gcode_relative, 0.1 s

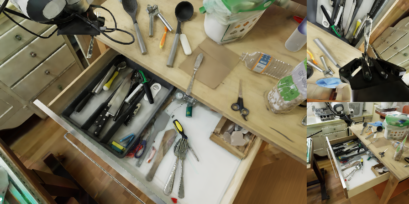R 625 118 290, 21 17 -96, -64 77 0, 8. Camera 333 -448 850, 34 30 -89, 65 -76 0

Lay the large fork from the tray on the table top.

G91 G1 X12.2 Y6.8 Z-0.5 A0.0 B-0.1 C1.2 S0.4
